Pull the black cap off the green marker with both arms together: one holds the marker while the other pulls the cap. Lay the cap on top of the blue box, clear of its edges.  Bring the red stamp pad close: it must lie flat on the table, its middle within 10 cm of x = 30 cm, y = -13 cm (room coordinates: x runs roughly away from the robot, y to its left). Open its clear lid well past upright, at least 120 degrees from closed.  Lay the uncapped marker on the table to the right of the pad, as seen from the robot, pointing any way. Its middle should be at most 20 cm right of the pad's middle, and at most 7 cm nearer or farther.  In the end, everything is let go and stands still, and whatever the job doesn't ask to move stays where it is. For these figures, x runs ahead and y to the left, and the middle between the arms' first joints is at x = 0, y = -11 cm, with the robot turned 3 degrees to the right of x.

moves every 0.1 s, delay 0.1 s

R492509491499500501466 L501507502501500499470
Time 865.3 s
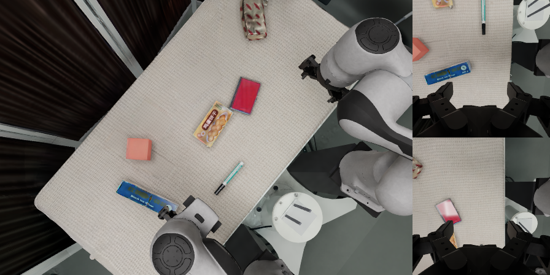C584 R569723307502600498572497431085e654637227 L482721216500600498573499432085e568636136

R484518482498499502466 L501513505502500498470
R476527473497499504469 L502520507504500497474
R479525476497500503479 L502520507504500497483
R479528475496501502489 L503524508504500496492
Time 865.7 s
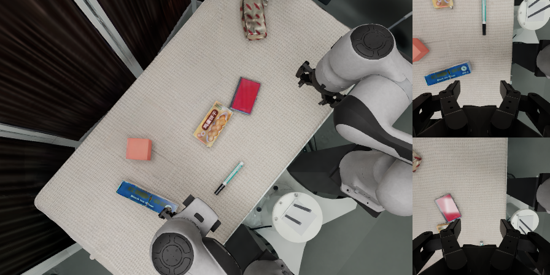C584 R565726303499600497573498432057e654637227 L482723216500600498574499432059e568636137

R477530474496501503500 L503525509505500496500
R474533471496501504500 L503527511506500496500
R480527476497501503500 L503522509505500496500
R480528475497501502500 L503523508505501496500
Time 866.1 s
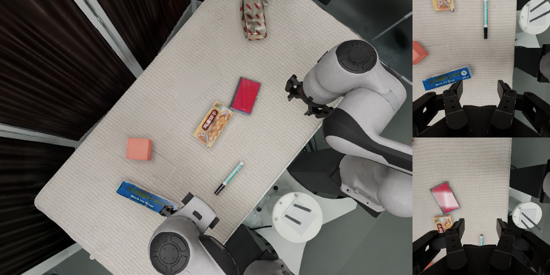C584 R559733296496600493574498432051e653636230 L482728218503600501574499433055e565635138

R478529473496501503500 L503524509505501496500
R475532470496500504500 L504526510506501496500
R481527476497500502500 L504522508505501496500
R481528475497501502500 L504523508505500496500
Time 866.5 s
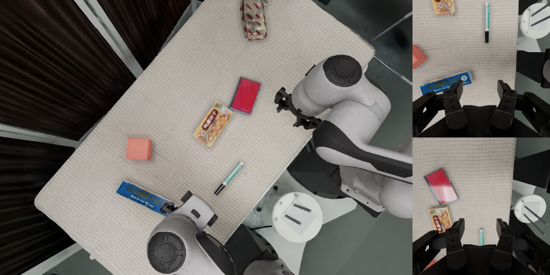C584 R553739289493599490574499433051e651634234 L482733220505600504575499433055e563634139

R478529474496501503500 L503524509505500496500
R475532470496501503500 L503527510506500496500
R482527476497501502500 L503522508505501497500
R481528476497501502500 L503523508505501496500
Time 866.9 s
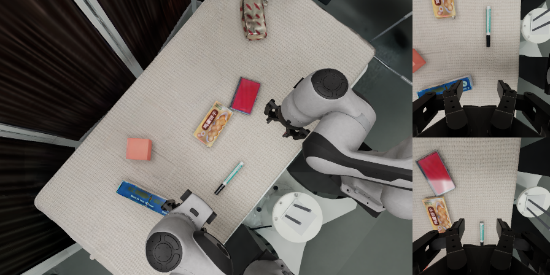C584 R546746282489599487575499434051e646632238 L483738222508599508575499434055e560632141

R479529475496501502500 L503524509505501496500
R475533471496501503500 L503526510506500496500
R482527476497500502500 L503522508505500497500
R481530476497500502500 L503523507504500497500
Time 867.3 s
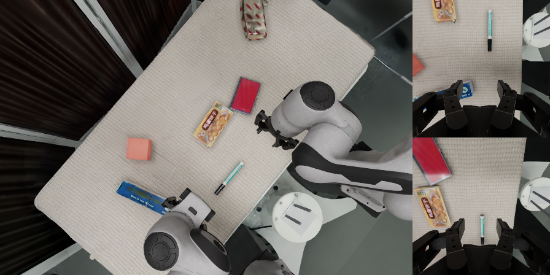C584 R540753275486598484574500433051e640630243 L483743224511599511575499434055e556631143

R480530475496499502500 L503524508505501497500
R476533472496499503500 L503526509506501496500
R481527478497499502500 L503522507505500497500
R479528477497498502500 L503523506504500497500
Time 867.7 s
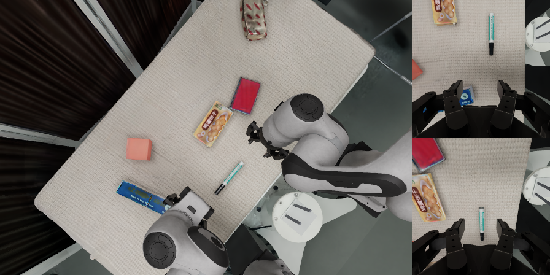C584 R534760268483597481574500433051e631629247 L484748226514598515575499434055e552630145

R475529476496498503500 L503524507504500497500
R471532473496498503500 L503526509505500497500
R477527479497498502500 L502523506504500497500
R477532479498498502500 L502524506504500497500
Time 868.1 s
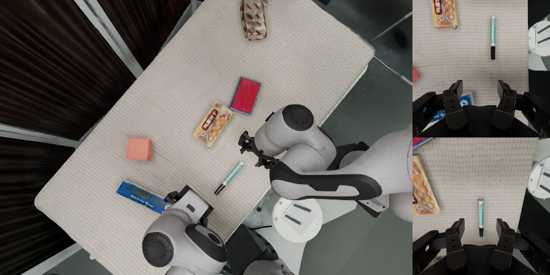C584 R528766261480595477575500434051e621629250 L485753228516597518576499435055e548629148

R478533481498499502500 L502525506504500497500
R478534480498499502500 L502525507504500497500
R481531483 L501522505504501498500
R485530488 L501521504503501498500
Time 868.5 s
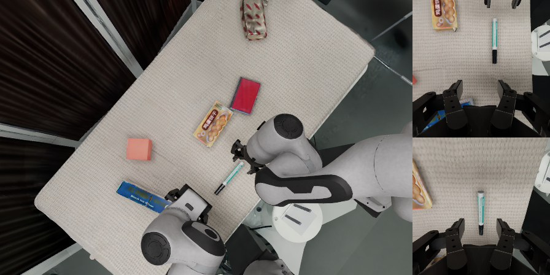C584 R523774255478594475575500434051e610630252 L485758230519596521576499435055e544629152

R488527492 L500519504503500499500
R491525495 L500517504503500499500
R492522496 L500515504
R493519496 L500514503
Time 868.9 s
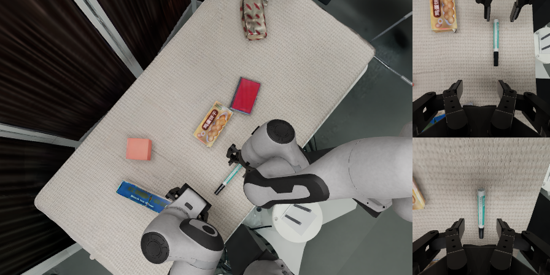C584 R521780253478594474575499434051e601633253 L486762231521595524576499435055e540628156

R494517495 L500513502502500500500
R495516495 L499512502
R495515496 L499511502502500499500
R495515496 L499511502
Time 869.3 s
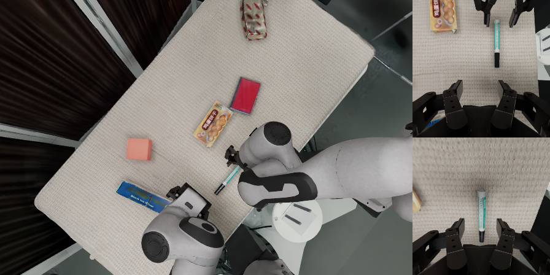C584 R520784252478594474575499434051e596635253 L486764232522594525576499435055e539628158

R496512497 L499509502
R497510498 L498508502
R498507498 L497506502
R498506499 L497505502
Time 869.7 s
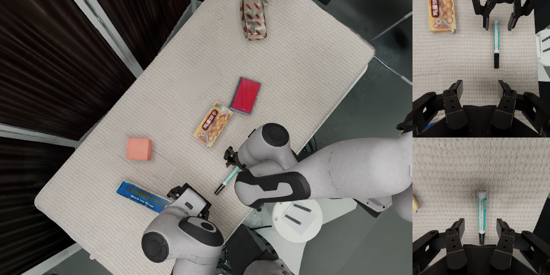C584 R519786252478594474576499434051e593636254 L487766232523594525576499435055e538628159

R498505499 L497505502
R498505499 L497505502
R499504499 L498505501
R499504499 L498504501
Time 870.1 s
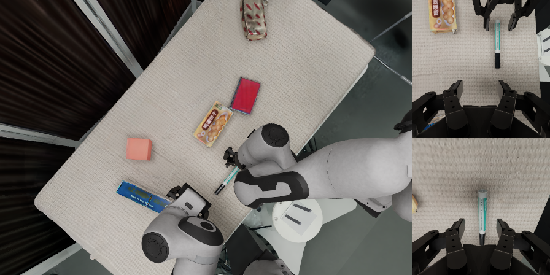C584 R519786251478594474576500435051e593636254 L486766232522594526576500435055e537629159

R499502500 L499502501
hold
hold
hold
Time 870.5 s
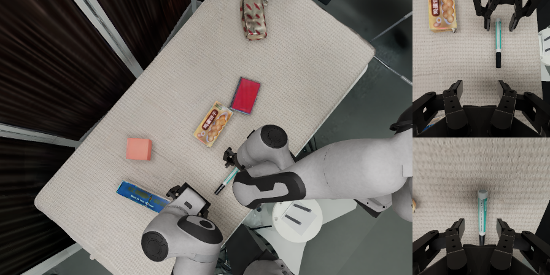C584 R518787251478594475576500435051e591637254 L486767232522594526576500435055e536629160

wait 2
R500502499499500500494
R500505499499500500494
R500507498
R499509498
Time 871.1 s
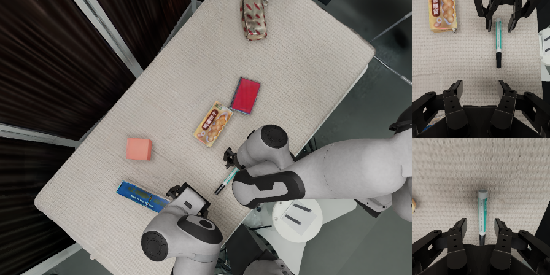C584 R518788251478594474576500435045e591637254 L486767232522594526576500435055e536629161

R499511499
R499510500
R499511500
R498511500
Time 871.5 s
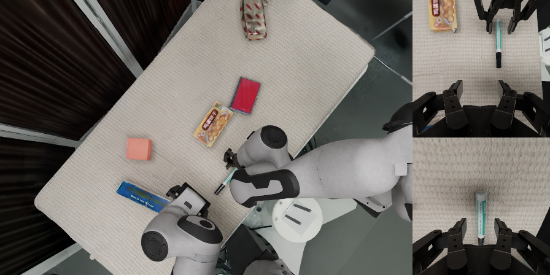C584 R519790251478594474576499435045e589638254 L486767232522594526576500435055e536629161

R498509500
R498509500
R498510501
R498510501
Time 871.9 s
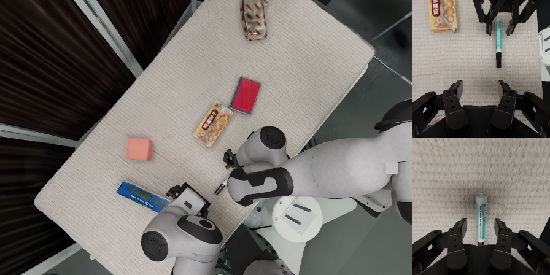C584 R519792250478594474576499435045e586640255 L486767232522594526576500435055e536629161

R499511501
R499511501
R498511500
R498511500
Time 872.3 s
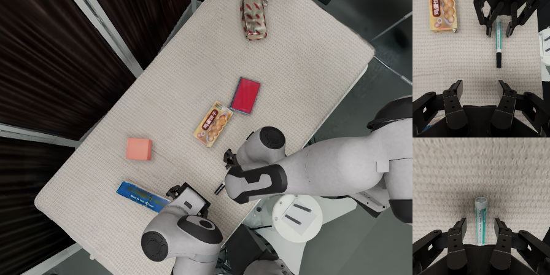C584 R519795251478594474576499435045e584641256 L486767232522594526576500435055e536629160

R498512500
R500500500 L500500500
R500500500500500500500
R500499500
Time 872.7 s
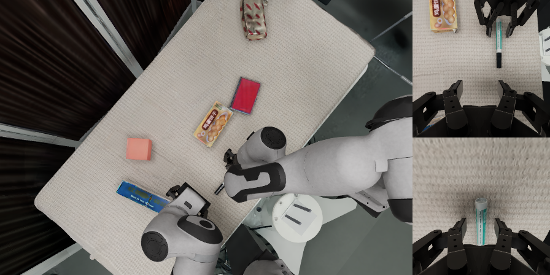C584 R519795251477594474576500435045e584641256 L486767233522594526576500435055e536629160

hold
R500496500
R500493500
R500494501500500500481
R501495501500500500481
R500495501500500500460
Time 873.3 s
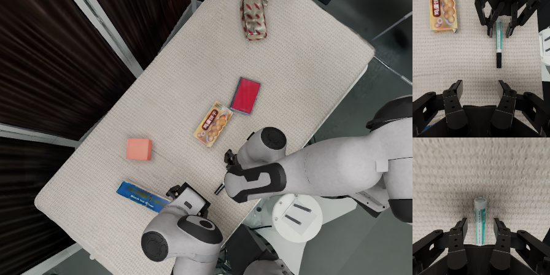C584 R519795250477594474576500435037e584641256 L486767233522594526576500435055e536629160

R500500500
R500500500500500500509
R501500500500500500517
R501500500500500500517
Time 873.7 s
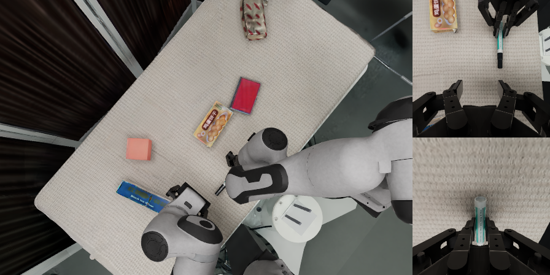C584 R519794250477594474576500435019e584641255 L486767233522594526576500435055e536629160

R501500500500500500509
hold
hold
R501497500500500500513
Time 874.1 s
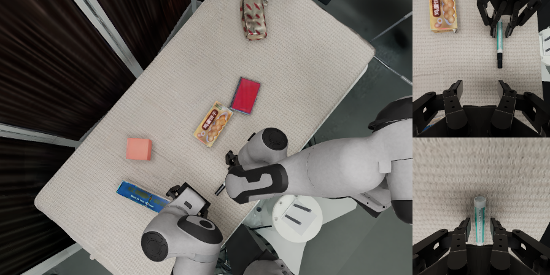C584 R520794250477594474576500435032e584641255 L486767233522594526576500435055e536629160

R501494500500500500513
R501495500500500500491
R501497500500500500482
R501497500500500500460
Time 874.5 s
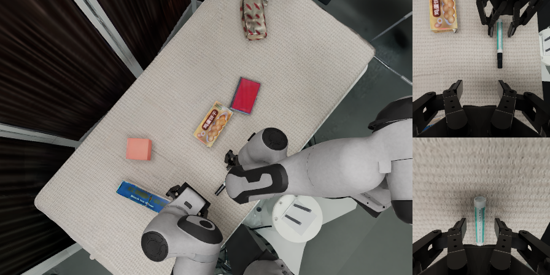C584 R520794250477594474576500435041e585641255 L486767233522594526576500435055e536629160

R501496500500500500464
R501496500500500500474
R501497500500500500484
R501497500500500500485
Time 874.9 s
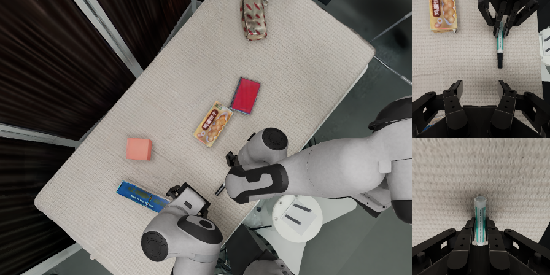C584 R519794250477594474576500435015e585640255 L486767233522594526576500435055e536629160

R501497500500500500485
R501497500500500500485
R501497500
R502498500
R503499499
R503499499
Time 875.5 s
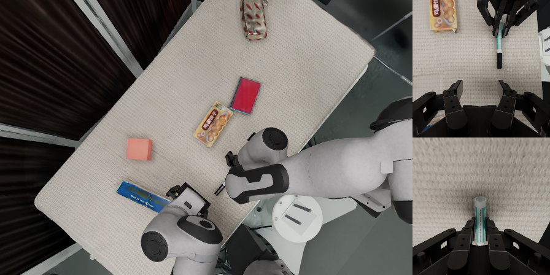C584 R519794250477594474576501435015e585640255 L486767232522594526576500435055e536629160

R500489503 L507505508
R497479506 L513510516
R493471510 L520516523
R492467514 L522520527
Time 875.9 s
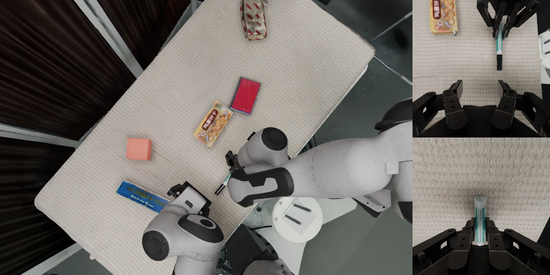C584 R519791251478594475576501435015e588639255 L488767234524593527577499436055e536629161

R496475511 L514518520499501503500
R496480512 L510518518499501504500
R496484512 L507517517499501504500
R494487513 L506516518500501504500
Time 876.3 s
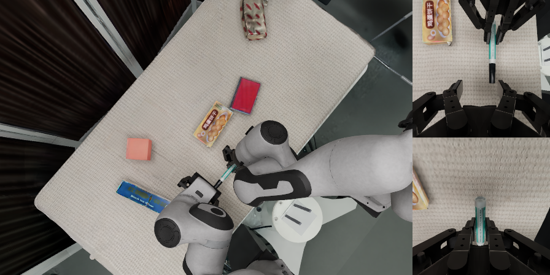C584 R516783254476594476576502435015e594635254 L495771240525593526577498436055e535629166

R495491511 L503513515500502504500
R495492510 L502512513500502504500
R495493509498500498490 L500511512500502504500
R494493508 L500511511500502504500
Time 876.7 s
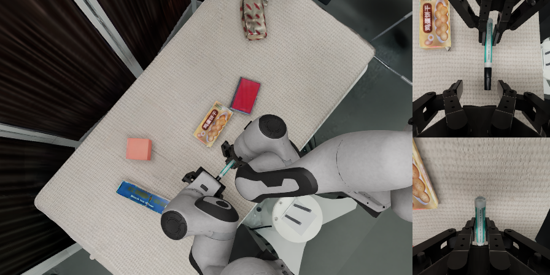C584 R515780258477594476576502435015e597634255 L497773243525593526577497437055e534629170

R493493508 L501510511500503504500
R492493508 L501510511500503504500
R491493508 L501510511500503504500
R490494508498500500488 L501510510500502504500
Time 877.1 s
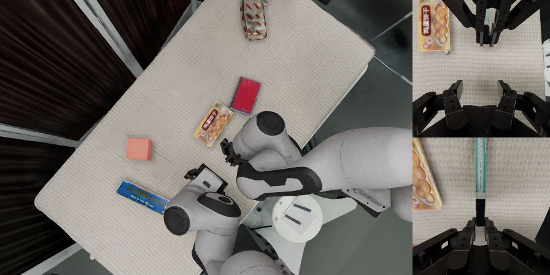C584 R515779260478595476576501435008e598634255 L499775245525593526577497437055e534630172

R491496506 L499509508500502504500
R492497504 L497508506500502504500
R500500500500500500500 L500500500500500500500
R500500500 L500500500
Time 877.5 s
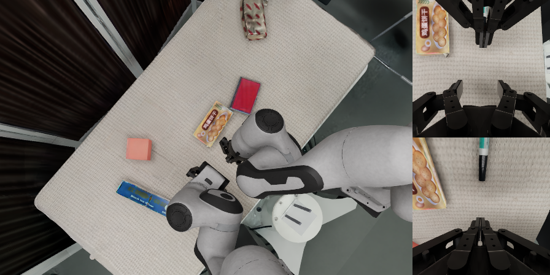C584 R514777261478595476576501435001e599634255 L500776247525593526577497437055e533630174

hold
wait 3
R509504511500500500540 L503499506
R519509521499501500540 L507499513500501501500
R524511527499501500540 L509499516
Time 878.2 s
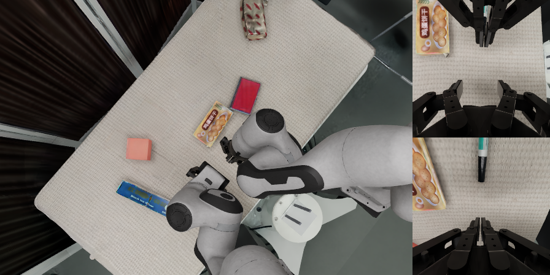C584 R515778261478595476576501435009e599633256 L500776247525593526577497437055e534630174

R528512533499501501533 L511499521
R529512535499501502524 L512500523500502502500
R526511531498501502515 L510501522
R527511531498500502506 L510503523
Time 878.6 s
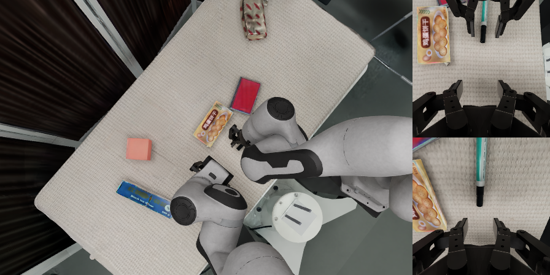C584 R523782271479595477574500433044e599633258 L504774252525593526576498435055e534630175

R526511529 L508504523500501503500
R524511527498500502500 L507504522
R516508519497500502500 L504505517499500503500
R513507515497500502500 L502505515499500503500
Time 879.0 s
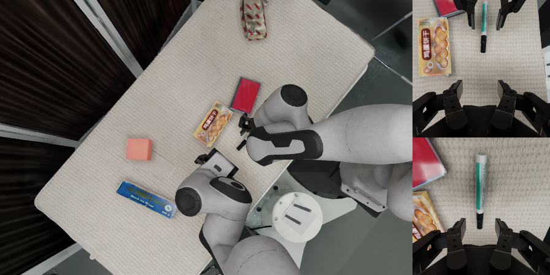C584 R532785280478595477574500432047e600633260 L507773257526593526575498434055e535631177

R510507513497500502500 L501506513499500503500
R510507513 L501506513499500504500
R509508512 L501506512499500504500
R507508511 L501505511499500504500
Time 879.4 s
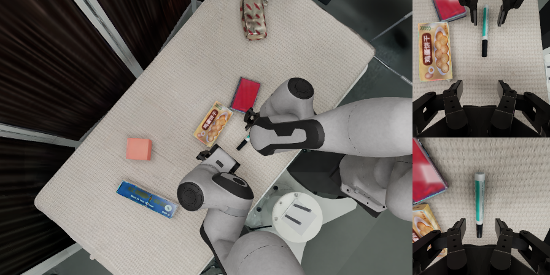C584 R536786283478595477573500432047e601633262 L508773259526593526575498434055e535631178

R506508509 L500505510500500504500
R505508508 L500505510500500504500
R505508508 L500505509500500504500
R505508509 L500505510499500503500
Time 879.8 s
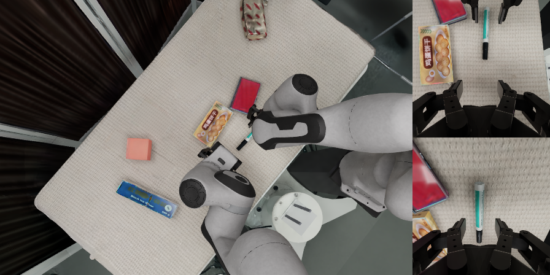C584 R538787286478595477573500432047e601633263 L509773261526593526574498433055e535631179

R503508508 L500505509499500503500
R501507506 L499505508499500503500
R499506503 L499506506499500503500
R498506502 L498506505499500503500
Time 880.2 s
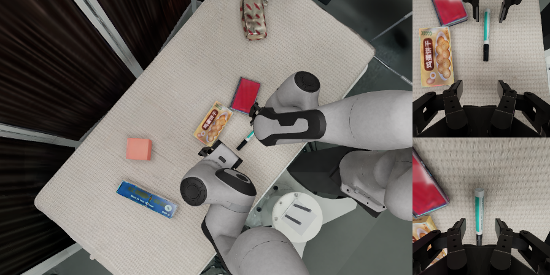C584 R540787288478595476573500432047e601634263 L509773262526593526574498433055e535631180

R498506502 L498505505499500503500
R498506502 L498505504499500503500
R497505503 L499504503
R496504503 L499502501
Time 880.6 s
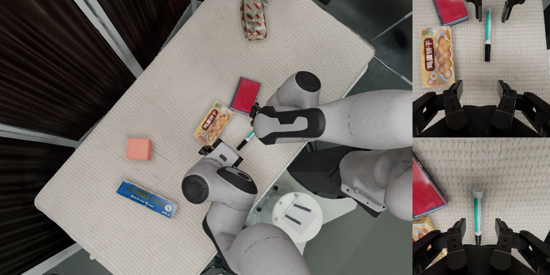C584 R540788287477594475573500432047e600634264 L509774263524594526575499434055e535632181

R495502503
R496501502 L498499499
R498500500 L499499499
L499499499
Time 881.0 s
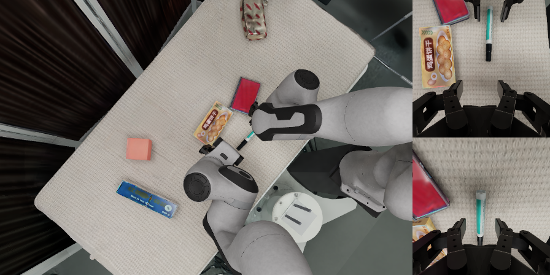C584 R539789288477594475574500432047e599635265 L509775264523594525575500433055e534632182

L499499499
L499499499
L499499499
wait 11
R500502500500501500489
R499504500500501500489
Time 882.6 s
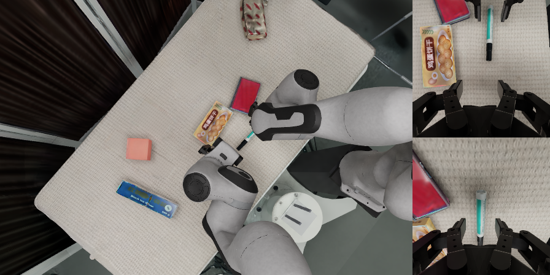C584 R539789288477594474573500432046e599635265 L509775263523594525575500434055e534632182

R499505500500501500492
R498508500
R498511501
R498512501501500499500
